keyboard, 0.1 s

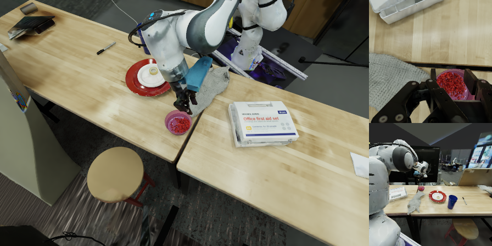R 32 587 388, 34 92 -18, -40 -4 -92, 48. Camera 724, 0 88 48, 100 -1 0

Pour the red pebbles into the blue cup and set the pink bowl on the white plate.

> a10 f4 s6 e3 l1 x5
